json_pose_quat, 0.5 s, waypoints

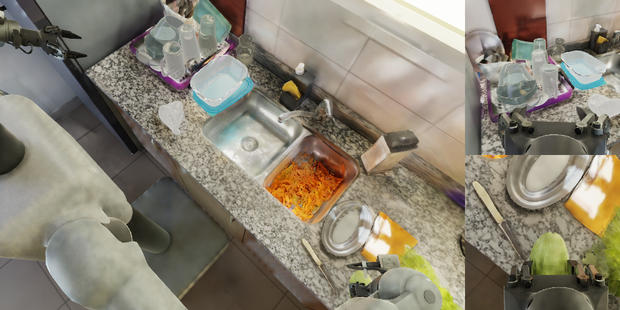R 372 -721 254, 9 -10 -99, 68 -72 13, 55. L 304 456 438, 76 -30 -57, -38 -92 -3, 89. Camera 135 -425 1123, 30 29 -91, 69 -72 0
{"right": {"position": [0.372, -0.721, 0.254], "rotation": [0.064, 0.927, 0.368, 0.022], "gripper": 0.055}, "left": {"position": [0.304, 0.456, 0.438], "rotation": [0.077, 0.868, -0.179, 0.456], "gripper": 0.089}}

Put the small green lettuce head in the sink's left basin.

{"right": {"position": [0.420, -0.540, 0.255], "rotation": [0.072, 0.827, 0.555, 0.063], "gripper": 0.048}}
